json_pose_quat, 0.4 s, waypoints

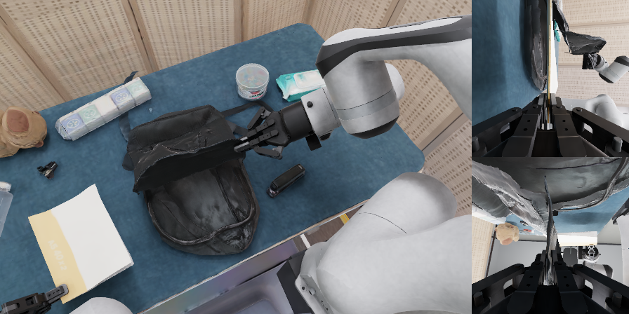R 304 -143 220, 17 89 -42, -99 15 -7, 5. L 171 323 130, 18 -96 -21, 2 -21 98, 6. Camera -12 -5 805, 44 -17 -88, -38 -93 -1
{"right": {"position": [0.304, -0.143, 0.220], "rotation": [0.426, -0.563, 0.628, 0.326], "gripper": 0.005}, "left": {"position": [0.171, 0.323, 0.130], "rotation": [0.625, 0.775, 0.064, 0.067], "gripper": 0.006}}

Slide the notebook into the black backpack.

{"right": {"position": [0.305, -0.143, 0.220], "gripper": 0.000}, "left": {"position": [0.200, 0.177, 0.084], "rotation": [0.638, 0.768, -0.039, -0.036], "gripper": 0.000}}
